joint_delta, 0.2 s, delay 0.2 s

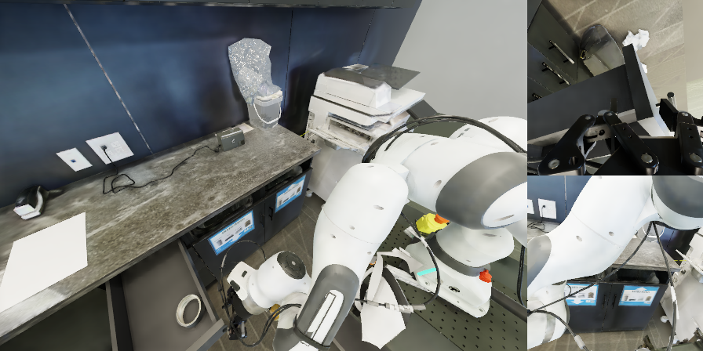R joints 42 56 22 -108 24 198 -36, 357 624 -57, 20 55 -81, -88 47 10, 56. Camera 236 571 637, 53 -47 -70, -66 -75 0

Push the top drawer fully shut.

R484567492600503520511499
